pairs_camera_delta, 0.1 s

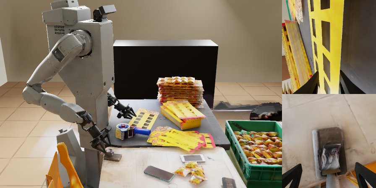R -200 314 1688, 60 80 9, -31 33 -89, 78. L -51 171 2134, 81 58 -7, -49 75 44, 29. Camera 922, 0 -94 -34

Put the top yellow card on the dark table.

R: position x=+6 y=+15 z=+2 rotation rx=-0.2 ry=-0.2 rz=+0.4 grip=-1 | L: position x=-21 y=-8 z=+6 rotation rx=+0.4 ry=-0.8 rz=+1.1 grip=+1
